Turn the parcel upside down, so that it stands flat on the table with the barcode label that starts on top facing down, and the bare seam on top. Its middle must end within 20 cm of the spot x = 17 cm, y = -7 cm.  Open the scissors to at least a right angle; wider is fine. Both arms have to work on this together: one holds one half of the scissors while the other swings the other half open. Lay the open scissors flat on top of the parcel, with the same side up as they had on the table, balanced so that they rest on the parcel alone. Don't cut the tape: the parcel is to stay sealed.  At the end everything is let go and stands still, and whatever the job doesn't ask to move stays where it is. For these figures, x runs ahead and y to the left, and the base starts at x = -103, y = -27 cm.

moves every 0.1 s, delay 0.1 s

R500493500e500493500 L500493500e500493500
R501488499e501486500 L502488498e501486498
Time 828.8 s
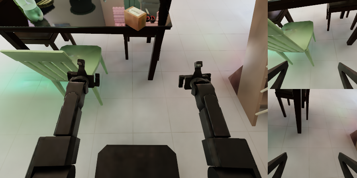C560 R579632347512555582599484496099e582605230 L439630349489554583599516503099e434605232

R501481499e501479500 L502482498e501480498
R500475499e500473500 L501475499e501474499
R500470499e500469500 L501470499e501469499
R500467499e500465500 L501467499e501465499
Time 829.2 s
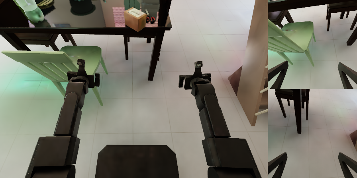C560 R578633349512555582599484497099e581606232 L437631351489554583599516503099e433606233

R500463500e500462500 L501464499e501462499
R500468500e499465500 L503467499e502466499
R501475500e499468500 L502473500e502469498
R501480499e500471500 L501478499e502472499
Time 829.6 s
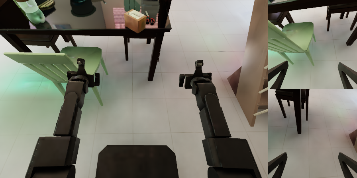C560 R576632351512555582599484496099e579607233 L436631352489554583599516503099e431607235

R501483499e499474500 L501481499e502475499
R501485498e500477500 L500485498e501478499
R501485499e500480500 L500486498e500480499
R500486499e500483500 L500489498e500483499
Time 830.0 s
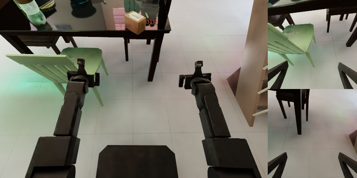C560 R576636350511555583599484497099e579610233 L436634351489553584599516503099e432610234

R500489499e500486500 L500491498e501487499
R501492499e500489500 L501495498e501490499
R501495499 L500497498
R500498499 L500499498
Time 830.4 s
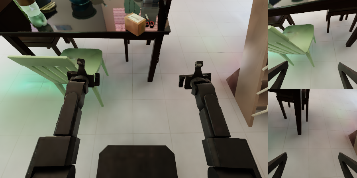C560 R580633349511555583599484498099e584606232 L440630349488554584599516504099e437606231

L501501498
L501501498
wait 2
R489493492497495499500 L504493495502507497500
R477486484493490498500 L508486491504514495500
R482485487496492498500 L497485490504509499500
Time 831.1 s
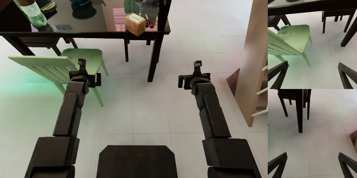C560 R577632347508559580599484502099e585606231 L444630348497553585599510497099e436606230

R484485487497491498500 L494486489504509499500
R480486482493489498500 L504483489505514496500
R484487486496492498500 L497486490503509499500
R482485487497492499500 L495486490503509499500
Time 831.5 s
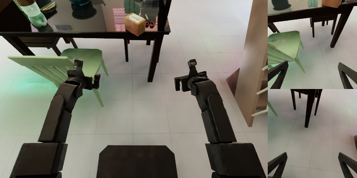C560 R570628342500566576597483516099e587606230 L446625345514548587598506481099e429604227

R477487481493489498500 L504482489505514495500
R483487486497491498500 L497488490504509499500
R484486486497492498500 L495489490503509499500
R479488480492490498500 L505485487504514496500
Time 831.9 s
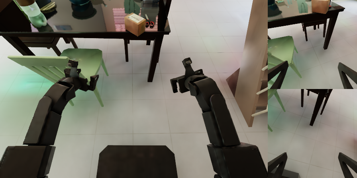C560 R561622336492571570594482529099e588605229 L448619342531541585594501465099e420600224

R481487486496491499500 L497490490503509499500
R482485488497491499500 L497491490503509499500
R479486483493489498500 L506488487504514496500
R483485489497492498500 L497493491502510499500
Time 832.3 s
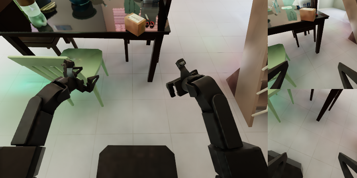C560 R552620328484579560589485543099e589605230 L451613338549532581586499449099e414597224

R482481493498492499500 L496495492501509499500
R477482487494489498500 L504491490502513495500
R480483492498491499500 L500494493501510498500
R480482492498491500500 L496493495502509499500
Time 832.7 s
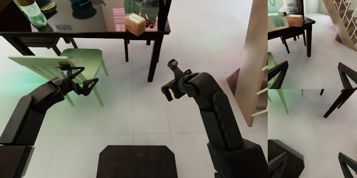C560 R544615322479583551582486555099e589604233 L454609333564527572576496435099e408592224

R475484485494489499500e507494520 L502485493505513496500
R479483492497492499500e511492521 L499491496503509498500
R482482491498490498500 L497491498502509498500
R480485485494489497500 L503487493503514496500
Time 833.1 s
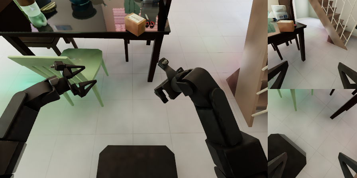C560 R536611318474587543575490565099e590603239 L455605330574520564566497425099e403589226

R481486490497491499500e544467546 L498490498502509498500
R493486492500488493500 L496491499502507498500
R485489487495492498500 L501491493503510497500
R478487486496489497500e518461551 L500491496503510498500
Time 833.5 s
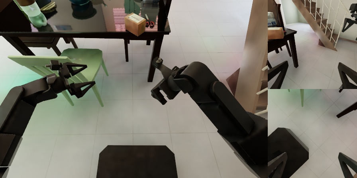C560 R529606312471591531567496574099e604592255 L458600325586511549550496413099e400586231

R492489495499493497500e515468536 L496495501501505500500
R498494496500495497500 L495498501501503501500
R494497491497496499500 L498497498501505500500
R490495491497495499500e502482521 L498496500501504500500
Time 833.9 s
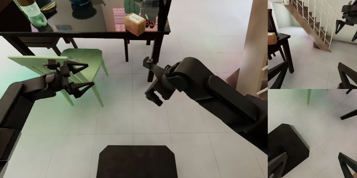C560 R524603308471592525560497580099e608582269 L460597323591507540541498409099e399585234

R492491496499495499500e503479524 L497494501501503500500
R497492499500496499500 L497497500501503500500
R499497497498498499500 L496497501501503500500e491488507
R497497496498498499500e502483516 L497498502501502500500e489487508
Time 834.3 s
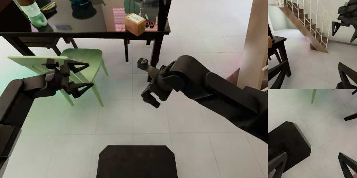C560 R520601306470593521555499583099e607578276 L461595322594503535535499406099e399584236

R495495497499497499500e502478521 L496499499500503502500
R499494500501497498500 L497499500
R502498499 L497499502
R502500499e503492504 L496499502
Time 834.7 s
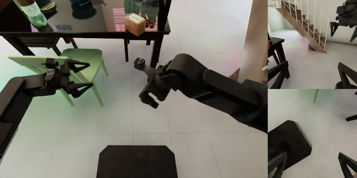C560 R518600305470594519553500585099e607573280 L461595322595503532532499405099e397582238

R502499500e503491504 L496499502
R504498501 L496499502
R504499501 L496498502
R503499501 L498498501
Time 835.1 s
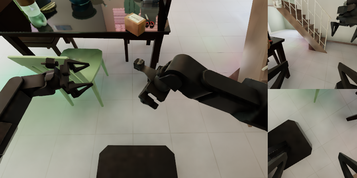C560 R518600304471594518553500585099e607572281 L460595322595503532532499405099e396581238

R502499501
hold
hold
hold
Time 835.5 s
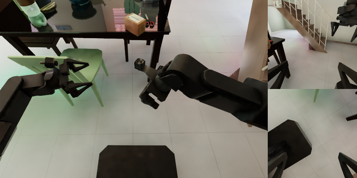C560 R518600305471594518553500585099e608572282 L460595322595503532532499405099e396581239

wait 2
B505501499
B510501499
B515501499
B519502499
B520502500
B520502500
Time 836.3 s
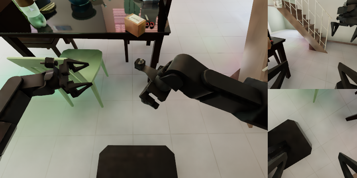C560 R515600305471594519554500584099e604572280 L457595324595503531531499405099e391582241

B520502499
B520502499
B520503499
B520503500
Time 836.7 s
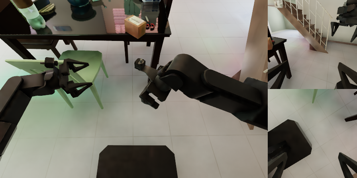C560 R515600304471594519554500584099e604571279 L457595322595503531531499405099e392581239

B520503499
B520502499
B520502499
B520502499
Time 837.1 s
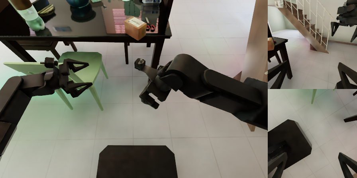C560 R518600305471594518553500585099e608572282 L460595322595503532532499405099e396581239

B520502499
B520503499
B520503499
B520503499
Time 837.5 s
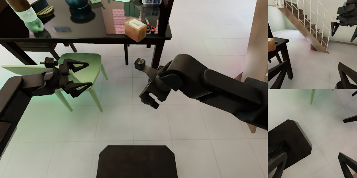C560 R515596301471594519555500584099e604568275 L457591320595503530530499405099e391577238

B520502499
B520502499
B520502499
B520502499
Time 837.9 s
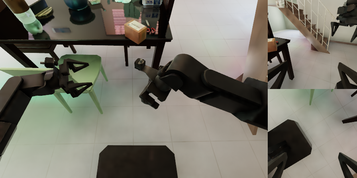C560 R515600306471594518552500585099e605572283 L456595323594503533533499406099e393581239

B520502499
B520502499
B520503499
B520503499
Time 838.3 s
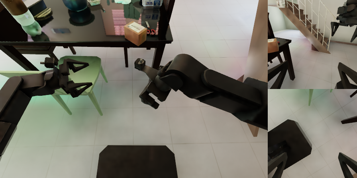C560 R517599306471594519554500584099e606571281 L458594324595503531531499405099e393580241

B520503499
B520502499
B520502499
B520502499
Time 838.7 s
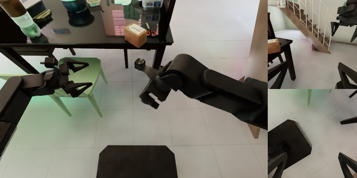C559 R512599305471594518552500585099e602571282 L454594322594503533533499406099e390580238

B520502499
B520503499
B520503499
B520503499
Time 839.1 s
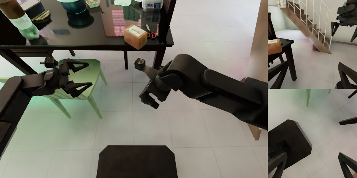C560 R514602306471594519554500584099e603574281 L456597324595503531531499405099e391583242

B520502499
B520502499
B520502499
B520502499
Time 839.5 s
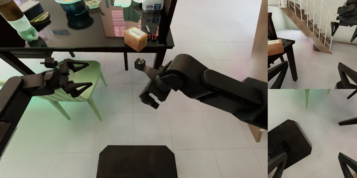C560 R516600305471594519554500584099e605572280 L457595324595503531531499405099e392581241

B520503499
B520503499
B520503499
B520502500
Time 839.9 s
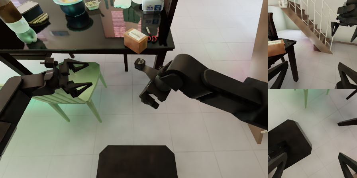C560 R514600305471594519554500584099e603572280 L456595324595503530530499405099e390581241

B520502499
B520502499
B520502499
B520502499
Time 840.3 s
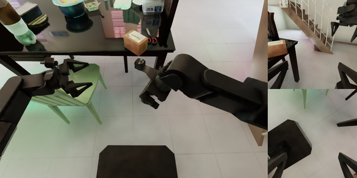C560 R516601305471594519553500585099e605573281 L458596323595503532532499405099e393582239

B520502499
B520503499
B520503499
B520503499
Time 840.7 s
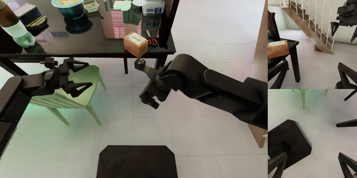C560 R516601305471594519554500584099e605572280 L458596323595503531531499405099e392582240

B520502499
B520502499
B520502499
B520502499
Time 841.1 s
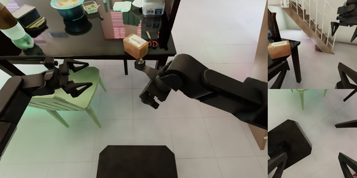C560 R515600304471594519554500584099e604572279 L457595322595503531531499405099e392581239

B520503499
B520503499
B520503499
B520502499
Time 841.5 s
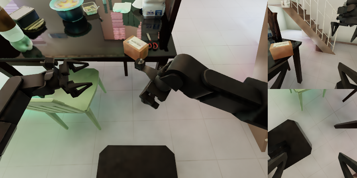C560 R516600304471594519554500584099e605572279 L458595323595503531531499405099e393581240

B520502499
B520502499
B520502499
B520503499
